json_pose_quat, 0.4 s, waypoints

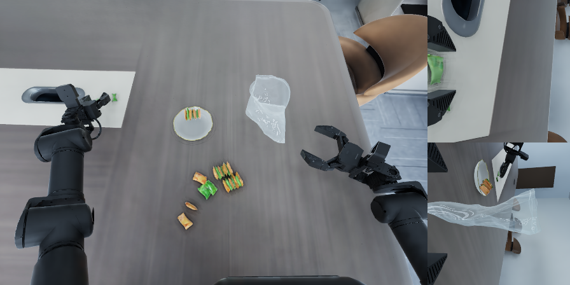R 489 -268 95, 60 79 -16, 80 -60 0, 108. L 726 533 32, 83 18 -53, 21 -98 0, 58. Camera 161 54 756, 43 -1 -90, -2 -100 0
{"right": {"position": [0.489, -0.268, 0.095], "rotation": [0.290, -0.681, -0.338, -0.581], "gripper": 0.108}, "left": {"position": [0.726, 0.533, 0.032], "rotation": [0.052, -0.869, -0.091, -0.483], "gripper": 0.058}}

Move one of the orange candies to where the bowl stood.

{"left": {"position": [0.713, 0.525, 0.062], "rotation": [0.046, -0.871, -0.077, -0.484]}}
